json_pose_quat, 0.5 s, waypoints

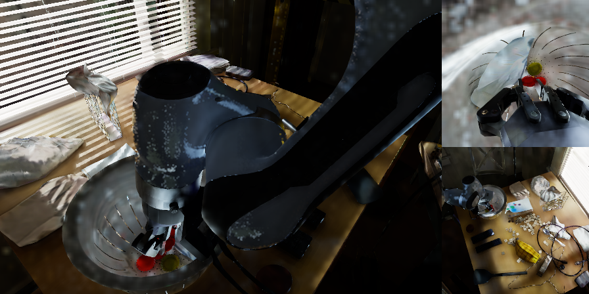R 649 214 56, 18 -5 -98, 24 97 -1, 33. Camera 477 476 529, 19 -74 -65, -97 -26 1
{"arm": {"position": [0.649, 0.214, 0.056], "rotation": [0.092, 0.118, 0.989, -0.015], "gripper": 0.033}}

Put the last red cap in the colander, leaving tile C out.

{"arm": {"position": [0.649, 0.219, 0.052], "rotation": [0.102, 0.106, 0.989, -0.011], "gripper": 0.047}}
